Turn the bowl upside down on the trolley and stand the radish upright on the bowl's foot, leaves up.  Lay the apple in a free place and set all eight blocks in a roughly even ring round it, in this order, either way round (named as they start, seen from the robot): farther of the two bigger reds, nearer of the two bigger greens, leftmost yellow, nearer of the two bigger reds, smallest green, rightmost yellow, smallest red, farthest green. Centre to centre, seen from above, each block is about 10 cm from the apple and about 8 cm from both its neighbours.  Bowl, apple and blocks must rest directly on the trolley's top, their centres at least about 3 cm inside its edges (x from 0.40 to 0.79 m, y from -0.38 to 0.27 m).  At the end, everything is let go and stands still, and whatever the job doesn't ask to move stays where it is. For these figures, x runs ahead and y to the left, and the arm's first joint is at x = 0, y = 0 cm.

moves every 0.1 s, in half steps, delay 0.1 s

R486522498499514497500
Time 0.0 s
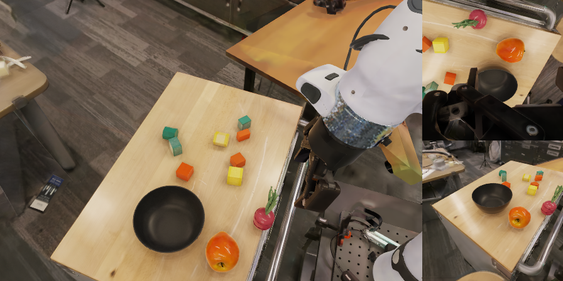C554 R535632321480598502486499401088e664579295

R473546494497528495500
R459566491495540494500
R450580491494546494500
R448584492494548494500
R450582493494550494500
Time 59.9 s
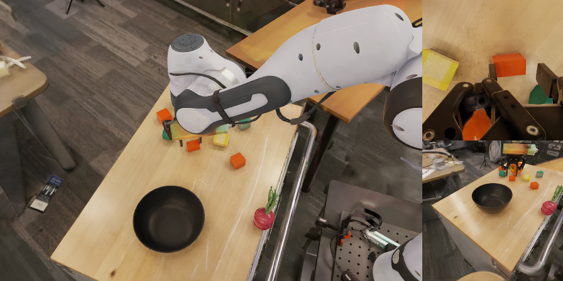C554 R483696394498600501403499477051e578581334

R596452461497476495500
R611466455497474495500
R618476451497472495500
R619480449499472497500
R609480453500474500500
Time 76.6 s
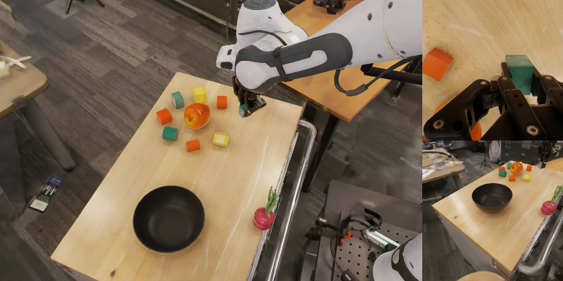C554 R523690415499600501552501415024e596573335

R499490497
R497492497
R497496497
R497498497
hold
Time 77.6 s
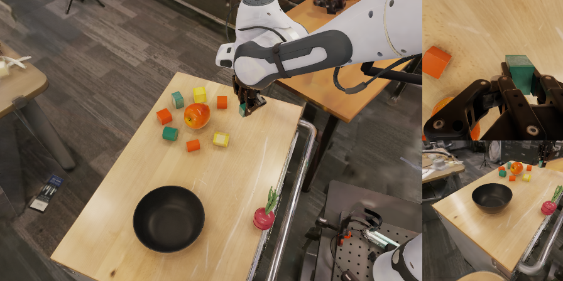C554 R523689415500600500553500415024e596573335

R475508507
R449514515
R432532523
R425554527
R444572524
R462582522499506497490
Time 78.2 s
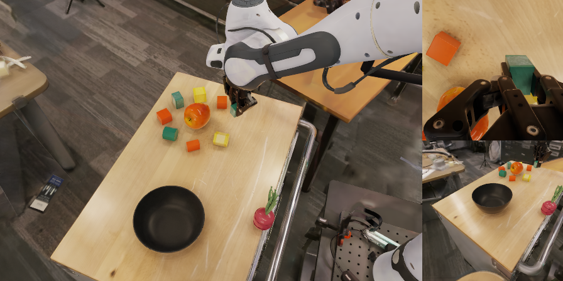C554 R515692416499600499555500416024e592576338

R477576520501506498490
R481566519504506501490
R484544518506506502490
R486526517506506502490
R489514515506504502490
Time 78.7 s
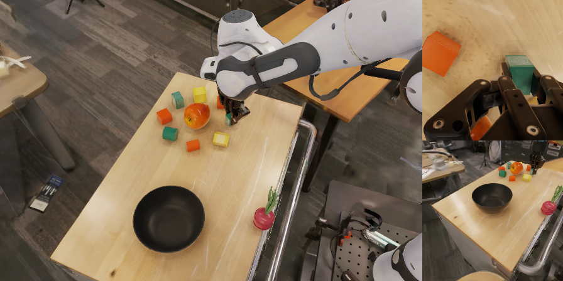C554 R513702416501600497554497416024e587580343

R489510515506504502490
R489512515506504502514
R489514513506504502514
R492514512504504499514
R496512507503502499507
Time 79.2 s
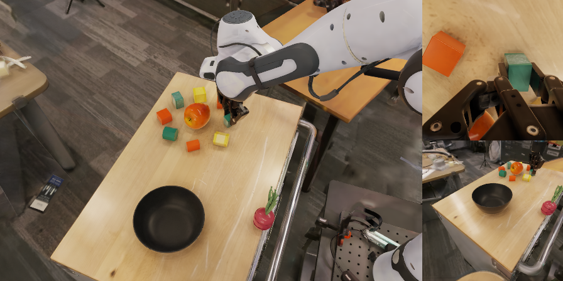C554 R512702417499600499553499415034e587581343

R498486506
R499458504
R497428497
R500408487497498495500
R492402464494496494500
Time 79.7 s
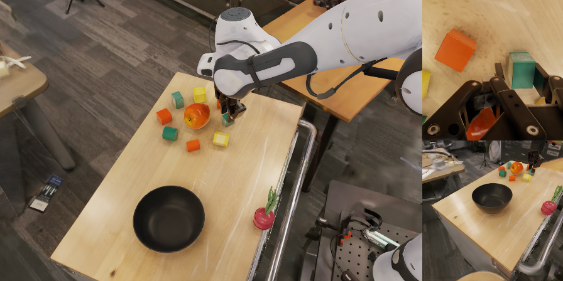C554 R510697420499600500552501415038e587580343

R483406448492496491500
R472428430492496493500
R463450419490496493500
R460468414490496491500
R458478413490496491500
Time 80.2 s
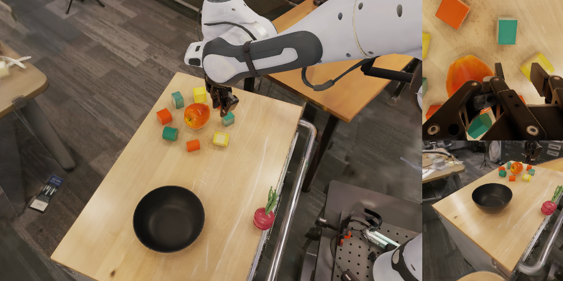C554 R502685410501600497554497416038e587578339

R455480417490496493500
R454482419490496493500
R453484422490496493500
R451486422490496493500
R449486421490496493500
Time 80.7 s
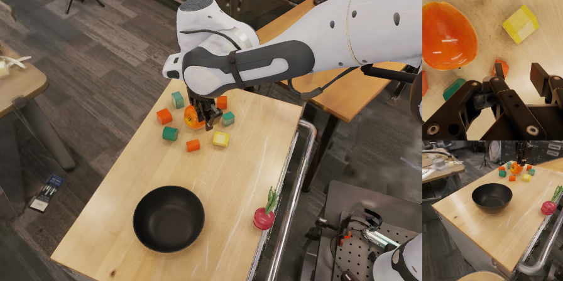C554 R493683396504600495556493417038e584579336

R449486421488496492500
R449486421488496492500
R447486422488498492500
R447486422488498492500
R445484422488498492500
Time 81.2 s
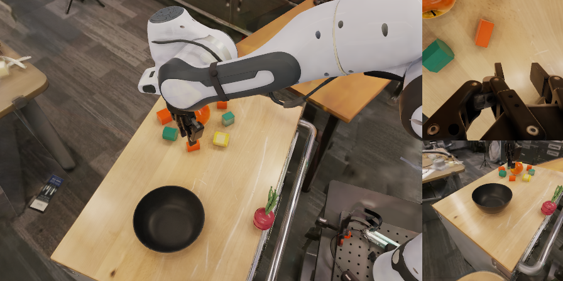C554 R481681381507599491558488419038e578581335

R445484422488496492500
R443484421488496492500
R444484419487496494500
R443484421487496494500
R448486425487498494500
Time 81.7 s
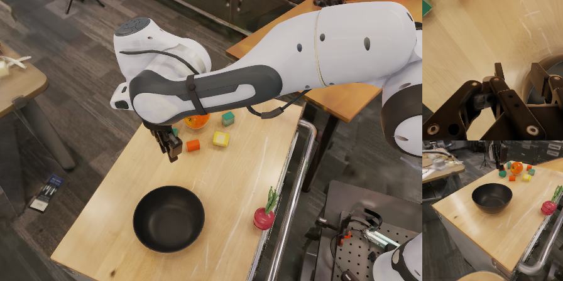C554 R470680368510599488559484421038e572585334

R454486433487498494500
R462486442487498494500
R477488461489498494500
R481488467489500494500
R486488471489500494500
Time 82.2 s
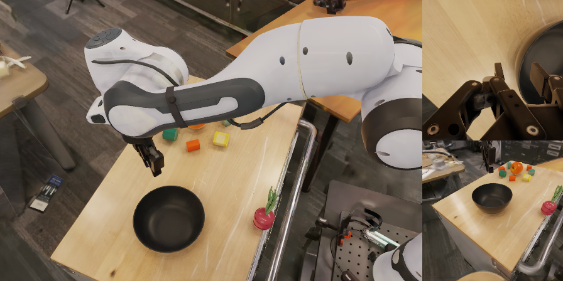C554 R462679358512598486560481422038e566590333

R487488469491500495500
R489488469490498497500
R491488470490498497500
R494488471491498495500
R494488471491500495500
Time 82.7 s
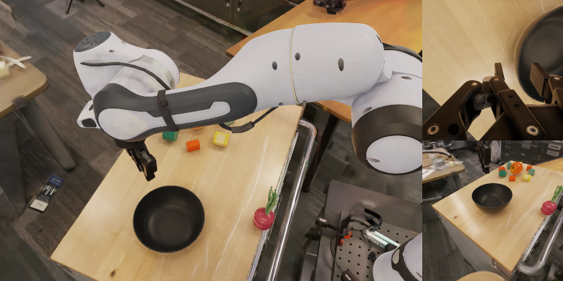C554 R458678355513598485560480423038e563593332

R494488471491500495500
R499490477490500497500
R502490482490500497500
R507490485490500497500
R509490486490500497500
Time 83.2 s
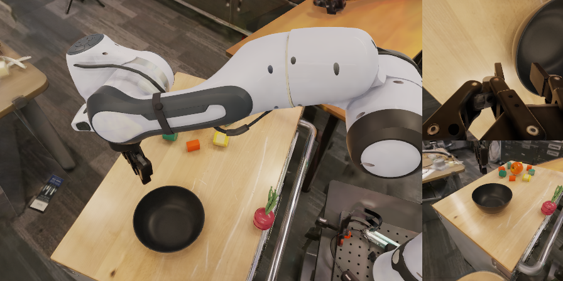C554 R457678353513598485560480423038e562594332

R509490486490500497500
R509490486491500495500
R507490490492498498500
R504494495
hold
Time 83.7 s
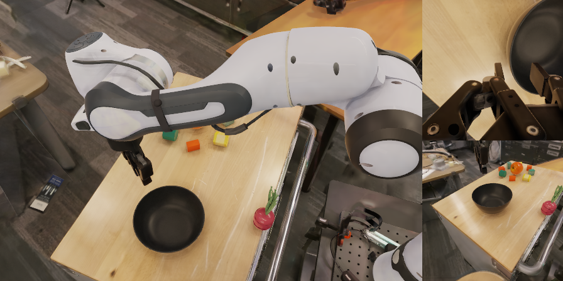C554 R458677352515597482559476423038e561595332

hold
hold
hold
hold
hold
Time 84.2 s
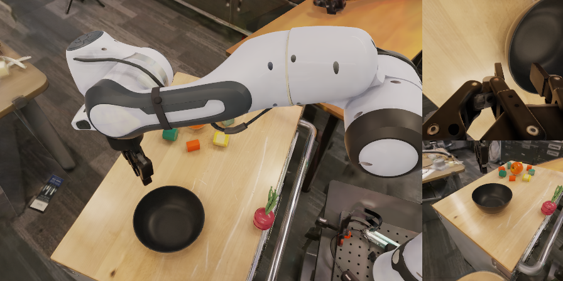C554 R458677351515597481560475424038e561595333

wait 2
R504526495
R509550490
R513572485
R511586485
R511580485
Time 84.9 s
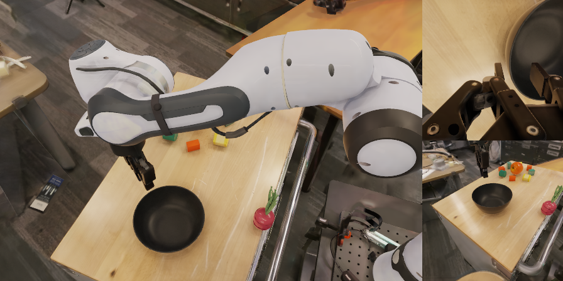C554 R459684350516597480560474425038e561596333

R512568487
R509550490
R509538492
R506524495
R505516497
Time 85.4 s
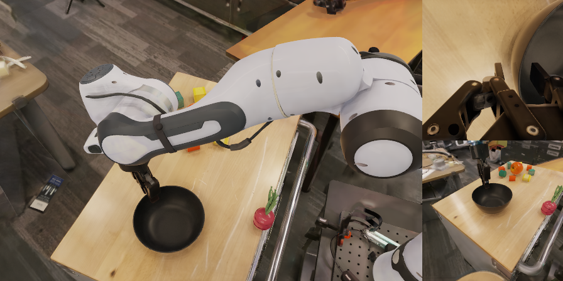C554 R460694348517596479560473425038e561596333

R503510499503502503462
R503508499503502503462
R503506499503502503465
R503506499503502503475
R504506499503502503485
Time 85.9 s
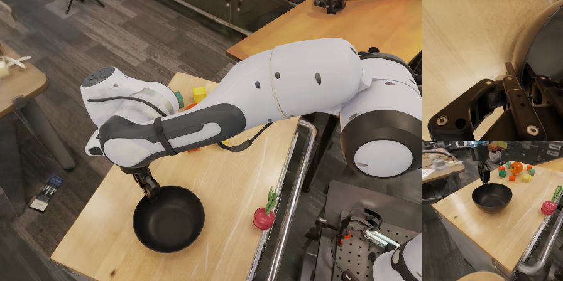C554 R460695348516596480560474425010e561596333

R504502499503502503495
R504486499504502501495
R504470499502500501495
R504448501
R504428501
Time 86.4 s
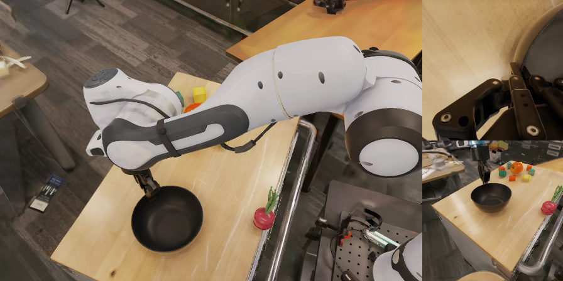C554 R460694348514597481561476424005e562594332

R506414500
R509408499
R507428498
R504454499
R503476499497502495495
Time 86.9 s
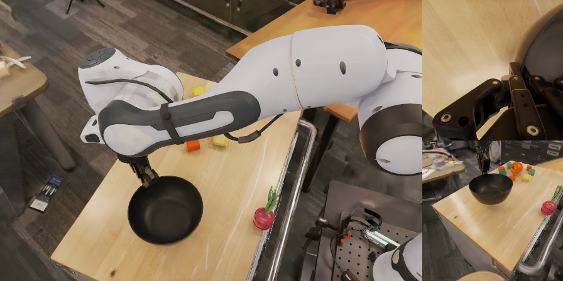C554 R460682348513598482561478424005e565590331

R503488499498502493495
R503490499498502493495
R497492501
R493494502
R491500501
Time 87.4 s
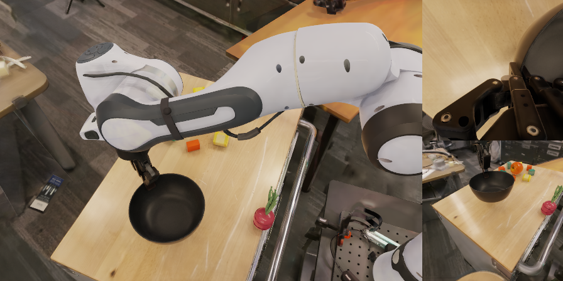C554 R462680348515597481560476424005e565590331

R494504500
R496504499
hold
hold
hold
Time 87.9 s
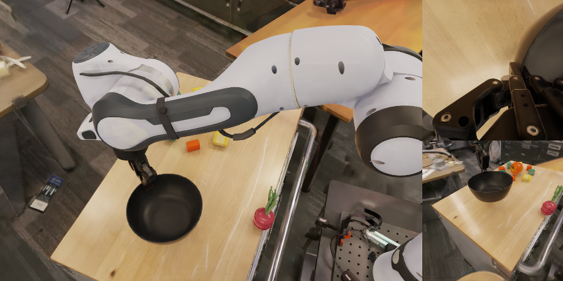C554 R460680348515597480560475424005e564591331

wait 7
R502482501513500511495
R501464503525500520495
R505450504537500528495
R516444503546498533495
R525446501548498534495
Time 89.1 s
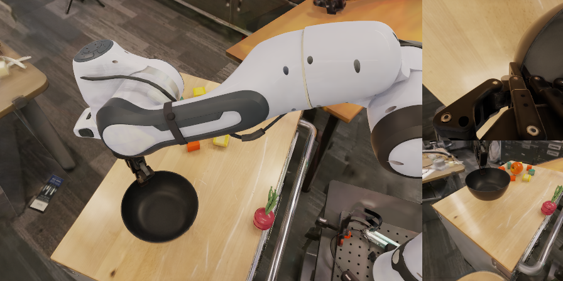C554 R457675348506599490561488422005e568587328

R532450499548498534495
R535456501547500536495
R533460502547498536495
R534464500547498536495
R532464498546498535495
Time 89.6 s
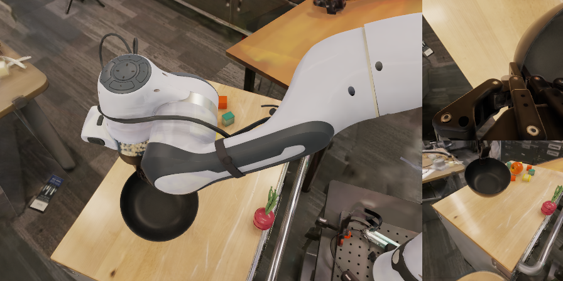C554 R459665349486597519559524423005e583574318

R531466495545496537495
R528468492545496537495
R527470488543494537495
R526472485541494536495
R524476482541492538495
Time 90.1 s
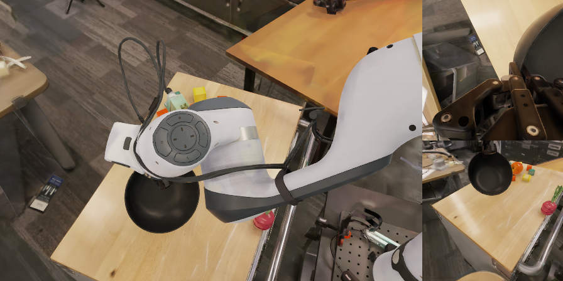C554 R462658351467582547550558435005e595568312

R522478482541492538495
R521482479539492535495
R520482477539492535495
R516480476540492533495
R517476478542494534495
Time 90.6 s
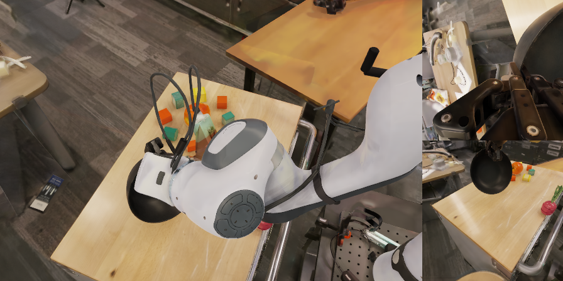C554 R465654351449553568532585458005e601566309

R515476478542494532495
R515478478544494533495
R514484477544494533495
R509492478544494533495
R505508477542492532495
